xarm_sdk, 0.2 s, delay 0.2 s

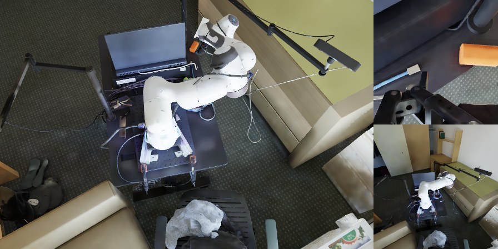R 301 541 50, -43 30 -85, 52 85 4, 88. Camera 0 -645 1473, 8 44 -90, 98 -19 0
arm.set_servo_cartesian([300.9, 540.6, 49.8, 177.6, -31.4, 149.7])
arm.set_gripper_position(850)

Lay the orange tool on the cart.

arm.set_servo_cartesian([303.5, 556.9, 46.1, 177.1, -31.9, 146.6])
